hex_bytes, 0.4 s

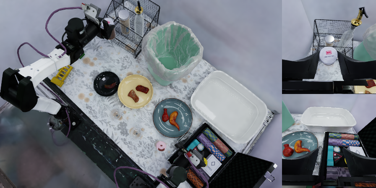R 261 874 -42, 71 16 69, 71 -11 -70, 91. L -163 719 533, 56 17 81, 83 -3 -56, 62. Camera 963, 0 97 24, 100 0 0

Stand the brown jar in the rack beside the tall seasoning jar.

80080080080080080001B7FC7FB8A78188017FA846
